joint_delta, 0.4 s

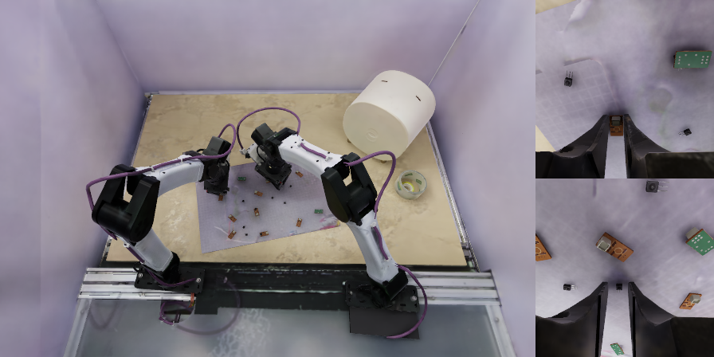R joints 43 134 109 -55 -2 -16, 337 7 17, 9 15 -98, 85 -52 -1, 20. L joints -21 95 53 -28 -7 -20, 295 200 19, 33 0 -94, 0 -100 0, 13. Camera -139 -23 915, 48 7 -87, 8 -100 -3

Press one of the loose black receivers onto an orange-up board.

R500500500500500500499 L500499504497502499487
